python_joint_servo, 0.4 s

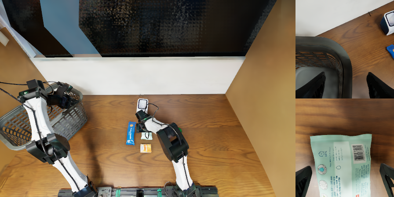R joints 30 121 78 -31 9 30, 395 -49 23, 32 -1 -95, 1 -100 1, 96. L joints 30 122 137 -81 39 53, 451 396 315, 60 -37 -71, -52 -85 0, 58. Camera -49 -47 916, 64 -1 -77, -2 -100 0
right.servo_j([0.530, 2.111, 1.363, -0.538, 0.162, 0.520])
right.gripper.move(0.096)
left.servo_j([0.523, 2.125, 2.399, -1.413, 0.686, 0.930])
left.gripper.move(0.058)

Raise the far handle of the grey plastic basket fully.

right.servo_j([0.531, 2.109, 1.358, -0.539, 0.162, 0.521])
right.gripper.move(0.097)
left.servo_j([0.522, 2.122, 2.391, -1.409, 0.683, 0.931])
left.gripper.move(0.029)
